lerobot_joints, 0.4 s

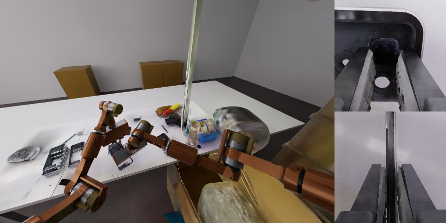R joints 14 102 34 -53 30 72 29, 737 221 93, 39 35 -85, 67 -74 0, 4. L joints -8 94 -90 -72 2 129 -64, 800 299 99, 0 1 -100, 69 -72 -1, 9. Base. Camera 368 0 648, 82 0 -57, 0 -100 0
{"right_j1.pos": 13.6, "right_j2.pos": 102.4, "right_j3.pos": 33.8, "right_j4.pos": -53.3, "right_j5.pos": 29.5, "right_j6.pos": 71.7, "right_j7.pos": 29.1, "right_grip.pos": 5, "left_j1.pos": -8.0, "left_j2.pos": 94.5, "left_j3.pos": -90.3, "left_j4.pos": -72.4, "left_j5.pos": 2.2, "left_j6.pos": 128.9, "left_j7.pos": -63.6, "left_grip.pos": 10, "forward.pos": 0.0, "left.pos": 0.0, "turn_left.pos": 0.0}

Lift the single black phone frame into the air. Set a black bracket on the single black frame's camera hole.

{"right_j1.pos": 13.6, "right_j2.pos": 102.4, "right_j3.pos": 33.8, "right_j4.pos": -53.3, "right_j5.pos": 29.5, "right_j6.pos": 71.7, "right_j7.pos": 29.1, "right_grip.pos": 0, "left_j1.pos": -7.8, "left_j2.pos": 94.5, "left_j3.pos": -90.3, "left_j4.pos": -72.4, "left_j5.pos": 2.2, "left_j6.pos": 128.5, "left_j7.pos": -63.6, "left_grip.pos": 28, "forward.pos": 0.0, "left.pos": 0.0, "turn_left.pos": 0.0}
